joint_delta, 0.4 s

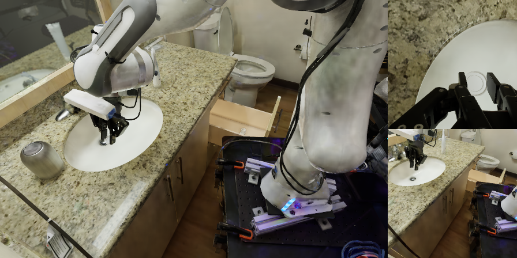R joints -10 13 -2 -126 30 144 74, 84 582 77, -25 21 -94, 38 92 11, 32. Camera -356 276 608, 68 4 -73, 6 -100 0

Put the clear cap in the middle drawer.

R353489453459394534380468
